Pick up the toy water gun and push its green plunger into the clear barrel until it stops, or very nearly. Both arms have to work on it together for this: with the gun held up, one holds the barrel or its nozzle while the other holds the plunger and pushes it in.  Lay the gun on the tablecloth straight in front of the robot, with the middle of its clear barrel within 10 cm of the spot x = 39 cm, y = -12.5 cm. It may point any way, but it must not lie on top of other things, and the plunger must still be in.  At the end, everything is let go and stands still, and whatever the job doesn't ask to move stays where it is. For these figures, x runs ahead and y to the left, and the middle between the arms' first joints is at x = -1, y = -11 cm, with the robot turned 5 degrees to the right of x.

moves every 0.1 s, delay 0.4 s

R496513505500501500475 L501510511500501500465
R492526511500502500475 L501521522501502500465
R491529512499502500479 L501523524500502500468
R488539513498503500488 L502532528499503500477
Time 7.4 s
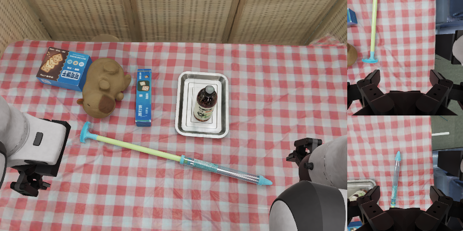C568 R563643268501600503487504401085e548561148 L436649278500600495489495401085e425560164

R486543514498503501500 L502537531499504500485
R485547516499504501500 L502539536499505500494
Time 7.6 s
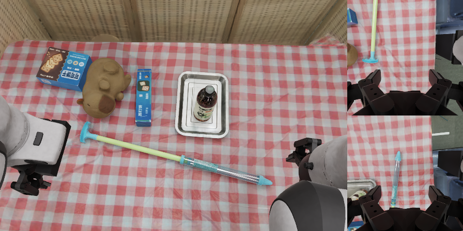C568 R563643269501600504487504401076e548561149 L436649279500600496489496401078e425560165

R487537511499503501500 L501530528499504500500
R487538511499504501500 L501531529499504500500
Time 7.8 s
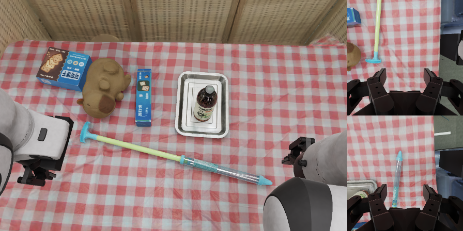C568 R563647271501600504487504401061e548560151 L436652282500600497488497401061e426559168

R487539512499504501500 L501533531500505500500
R486544513500504501500 L501538534500505500500
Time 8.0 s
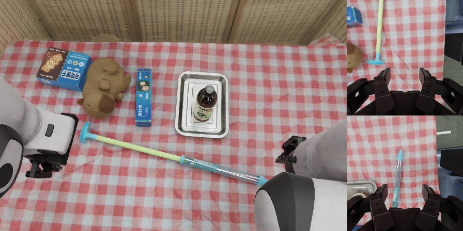C568 R562652273501600503486503401060e549558155 L436657286500600497487497401050e426557174

R488536509499503501500 L501531526499504500500
R488539508499504501500 L501534526499504500500
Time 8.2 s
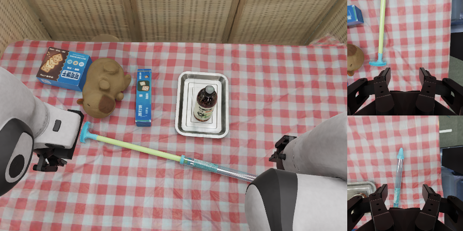C568 R560658274501600502485502401060e549556160 L437662290500600497486497401050e427555180

R488541509499504501500 L501537528500505500500
R487546510500504501500 L502541531500505500500
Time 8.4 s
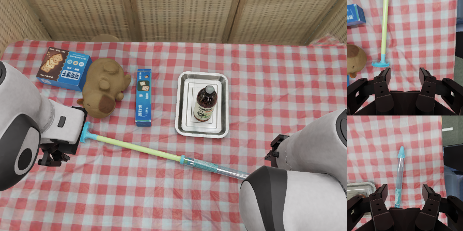C568 R559663276501600502483502401060e549555164 L437665294500600498485498401050e428554186

R489537507499504500500 L501533524499504500500
R489540506499504501500 L502537524499505500500
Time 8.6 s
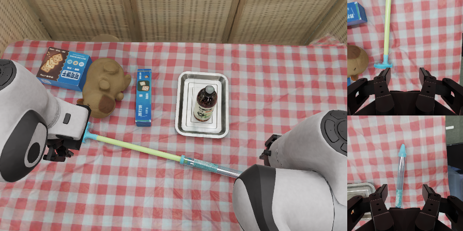C568 R558668278501600502483502402060e550554169 L437670297500600498484498401050e428553192

R490542507499504501500 L502540525500505500500
R490544508499504501500 L502542526501505500500
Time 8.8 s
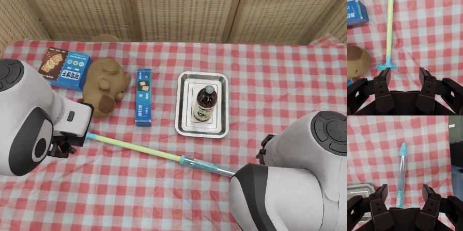C568 R557673279501600502481502402060e550553174 L437674300500600499482499402050e429553198

R491537506499503500500 L501536521500504500500
R492535504499503500500 L501534518500504500500
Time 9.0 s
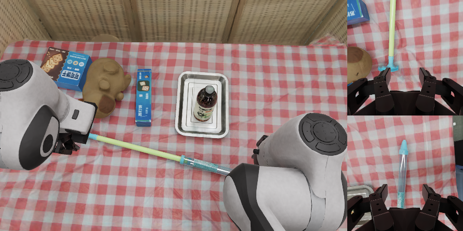C568 R556678281501600501480501402060e551553180 L437679303500600498481498402050e429553205

R493530504 L501530516500504500500
R495526505 L501527514500503499500
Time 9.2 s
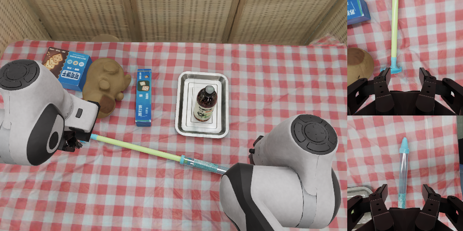C568 R555683282500600501479501402060e551553185 L438684306500600499479499402050e430553210

R496523504500502500500 L501525512
R496520504 L501522511
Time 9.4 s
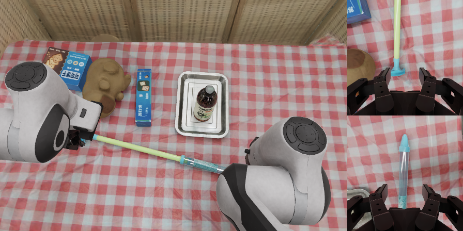C568 R554689282500600500478500402060e552553191 L438689308499600499478499402050e430554216

R496517504 L502519510500502499500
R496515504500502499500 L502517509
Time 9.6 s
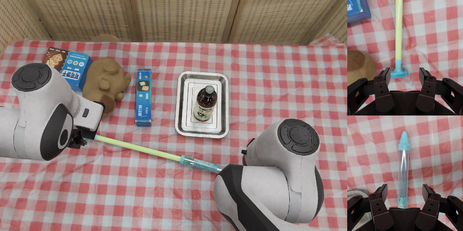C568 R554693283500600500477500403060e552553195 L438692310499600499477499403050e431555220

R496514505 L502516508
R497514505 L502516508501502499500
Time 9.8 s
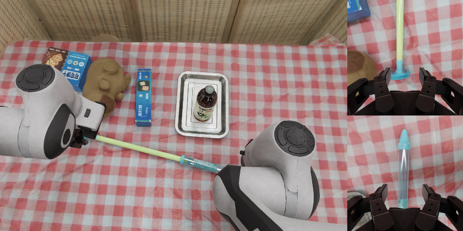C568 R553695283499600500477500403060e552554198 L438695311499600499476499403050e431556223

R497513504 L502516508
R497511504 L502513506
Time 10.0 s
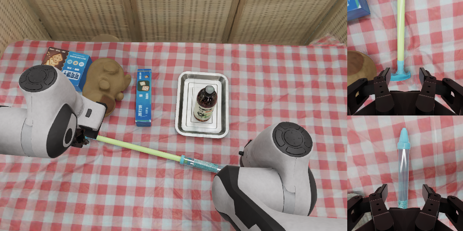C568 R553698283499600500476500403060e553554200 L438697312499600499476499403050e431557226

R497508503 L502510505
R497506503 L502508504
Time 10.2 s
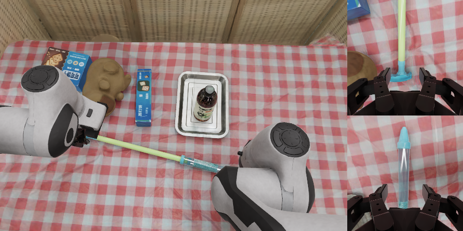C568 R553699283500600500476500403060e553554202 L438698313499600499476499403050e432558227

R498504503 L502506504
R498504502 L502506504
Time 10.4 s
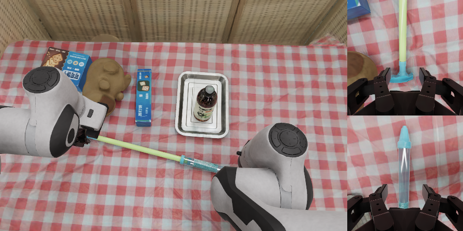C568 R553700284500600500476500403060e553555203 L438700313499600499475499403050e432558228

R498504502 L502505503
R498504502 L501504502
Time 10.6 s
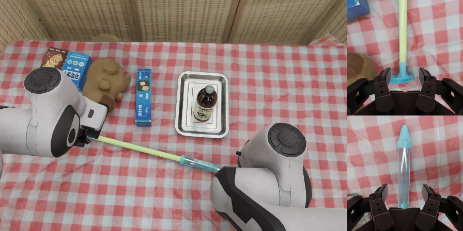C568 R553701284500600500475500403060e553555204 L438701313499600499475499403050e432558229

R498503501 L500503501
hold
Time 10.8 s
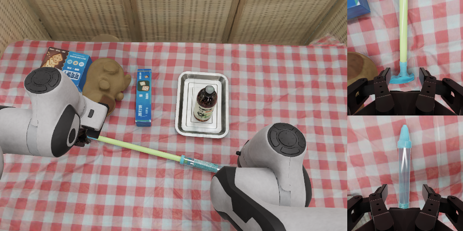C568 R553701284500600500475500403060e553555204 L438701314499600499475499403050e432559230

hold
hold
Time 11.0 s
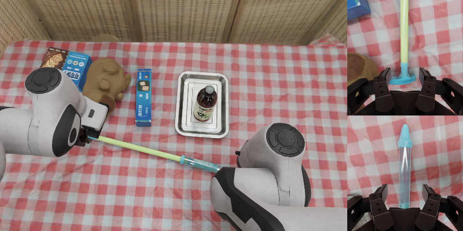C568 R552701284500600500475500403060e553555205 L438702314500600500474500403050e432559231

hold
hold
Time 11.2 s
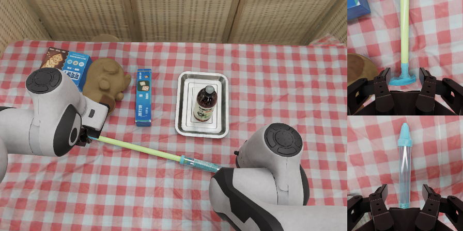C568 R552702284500600500475500403060e553555205 L438702314500600499474499403050e432559231

hold
hold
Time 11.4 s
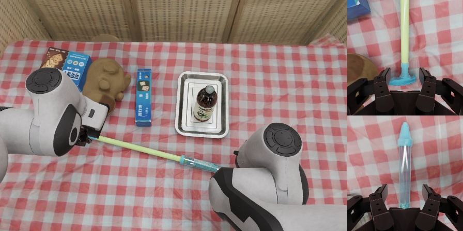C568 R552702284500600500475500403060e553555206 L438702314500600499474499403050e432559231

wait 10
R500511500 L502511499
R499521500 L503521499
R498529500 L503529499
R498530499 L503530499
R498529499 L503530499
R499525500 L502526500
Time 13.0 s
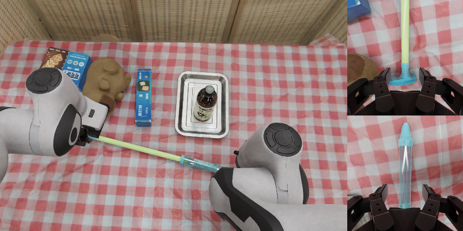C568 R552702285500600500475500403060e553556207 L438703315500600500474500403050e432559232

R500521502 L502522501
R501518503 L502519502
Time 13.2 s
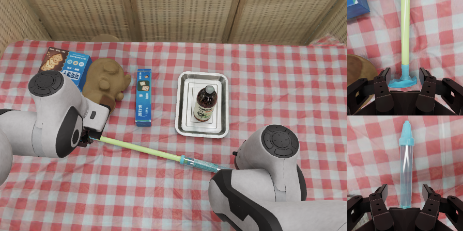C568 R552705285501600501475501403060e554556209 L438706314500600500474500403050e433560234

R502516503 L503517503
R503515504 L503516503
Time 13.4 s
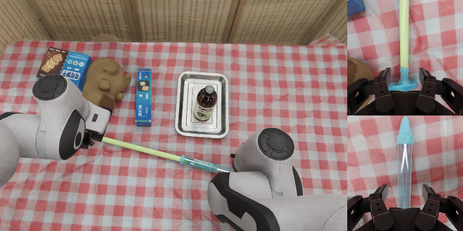C568 R551709284500600500476500403060e554558213 L438709314500600500474500403050e433562236

R503513504 L503514503
R502512504 L503513504
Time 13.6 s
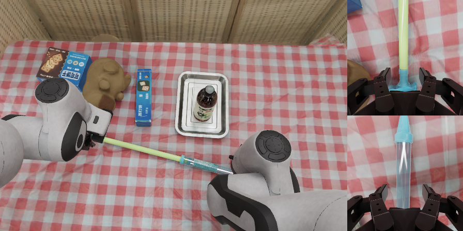C568 R551712284500600500476500403060e554559215 L438712314500600500474500403050e433563238

R502512503 L503514504
R502511503 L504512504
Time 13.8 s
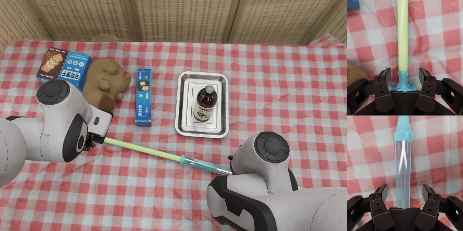C568 R551713284500600500476500403060e555559217 L438713313500600500474500403050e433563240

R502509503 L504510504
R502507503 L504508504
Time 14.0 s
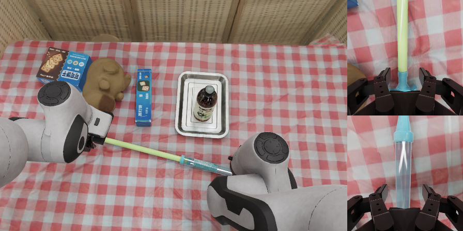C568 R551714284500600500476500403060e555560218 L438714313500600500474500403050e434564240

R502506503 L503507505
R501505503499502500460 L503506505500501500460
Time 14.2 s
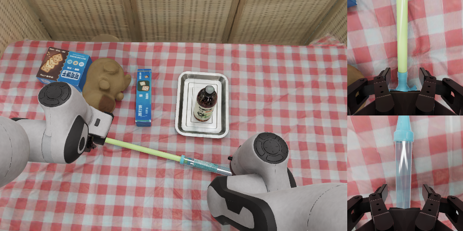C568 R551715284500600500476500403060e555560219 L438715313500600500474500403050e434564241

R501505503499502500460 L503506504500501500460
R501505503499501500460 L502505502500500500460
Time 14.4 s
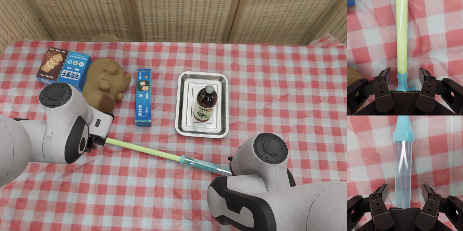C568 R551716284500600500475500403060e555561220 L438716313500600500474500403050e434565242

R500504502500500500460 L500503501499500500462
R499502501500500500463 L499501500500500500470
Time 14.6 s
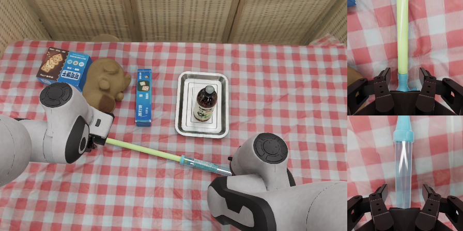C568 R551716284500600500475500403058e555561220 L439716314500600500474500403049e434565242

R499501500500500500472 L499499500500500500479
R499500499500500500475 L499499499500500500483
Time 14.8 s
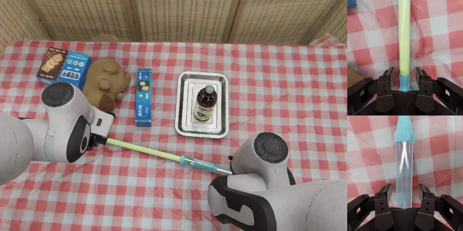C568 R552717284500600500474500403042e555561221 L439717314500600500474500403034e434566243

R499500499500500500475 L499499499500500500483
R499500499500500500475 L499499499500500500483
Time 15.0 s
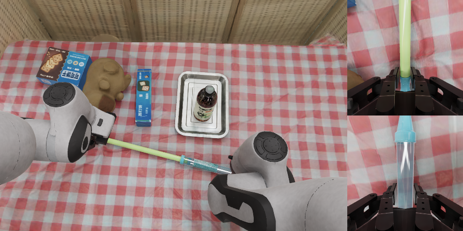C568 R552717285500600500474500403027e555561222 L439718314500600500474499404019e434566244

hold
hold
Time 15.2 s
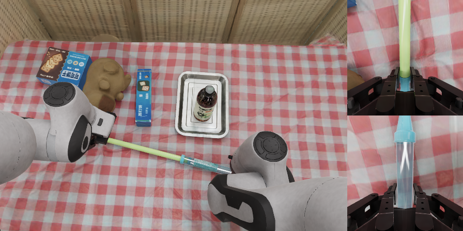C568 R552717285500600500474500403025e555562222 L439718314500600500474500404018e434566244

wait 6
R500479499 L500478499
R500457499 L500457499
R500434499 L500434499
R501416498 L500418496
R502430496 L500434494
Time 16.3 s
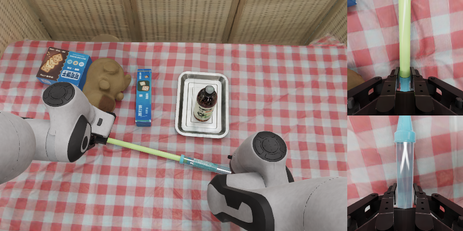C568 R551717285500600500474500403025e555561222 L439718315500600500474500403018e434566244

R502452494 L499456492
R502476491 L498480489
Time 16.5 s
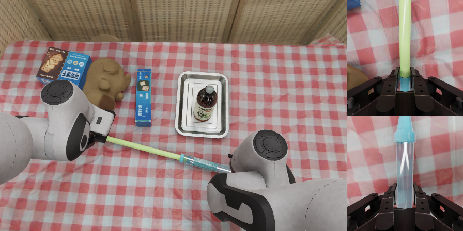C568 R551714285500600500474500403025e554560218 L439714315500600500474500403018e434564241

R501492489 L498496488497500501490
R501498490 L498502488496500502490
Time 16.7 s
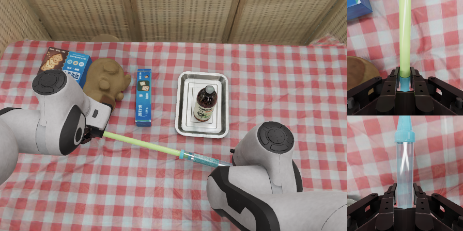C568 R551704287500600500474500403025e553557209 L439703317501600501474501403018e433560234

R502498492 L498502490497500501490
R502496495 L499500494
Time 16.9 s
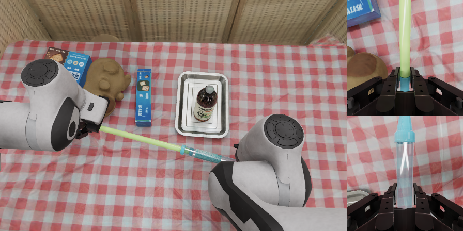C568 R551696287501600501474501403025e552554202 L440696317501600502474502403018e432558228

R502495499 L499499496
R503494500 L499498498
